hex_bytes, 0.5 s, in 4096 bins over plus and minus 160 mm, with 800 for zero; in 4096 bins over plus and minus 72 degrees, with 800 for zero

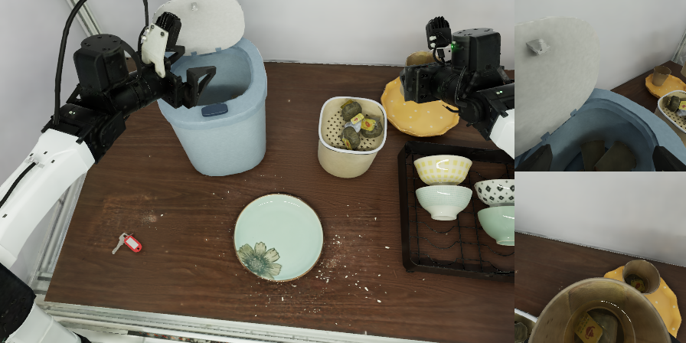R 289 642 546, -13 60 79, 99 1 16, 73. L -151 541 510, 63 30 72, 75 0 -66, 80. Camera 862, -6 89 46, 100 7 0

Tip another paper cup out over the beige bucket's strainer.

81A7F67F67F77FF80142680080080080080080023F
